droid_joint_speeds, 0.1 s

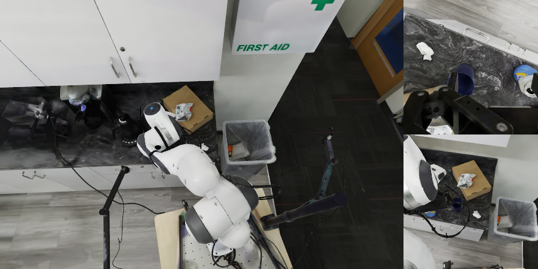R joints 6 -14 14 -137 0 120 11, 422 140 311, -4 -9 -100, -14 99 -8, 88. Camera -60 96 1356, 43 -11 -90, -25 -97 0

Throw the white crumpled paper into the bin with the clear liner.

[-0.12, 0.10, -0.02, -0.29, 0.01, 0.43, 0.45, 0.00]
